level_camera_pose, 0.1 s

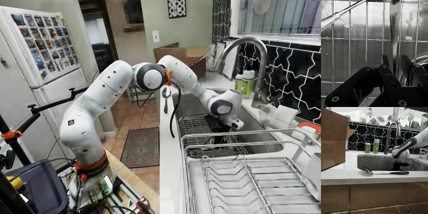R 254 657 740, -26 96 -2, -3 1 100, 26. Camera 707, -5 44 90, 99 12 0
R563664435474596498497501600026

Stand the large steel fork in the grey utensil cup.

R565665435475597499497500600000
